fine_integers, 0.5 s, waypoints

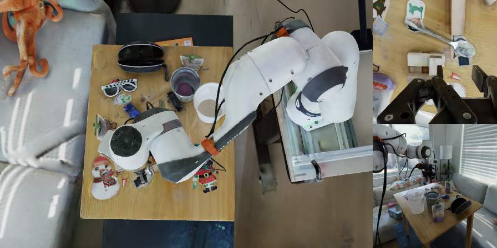R 655 173 109, 5 5 -100, -22 98 4, 47. Camera 528 294 1235, -3 -20 -98, -99 14 0
65546,17307,10897,-3339,30644,644,4697

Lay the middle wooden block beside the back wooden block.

57829,16999,7963,-3938,30077,259,4713
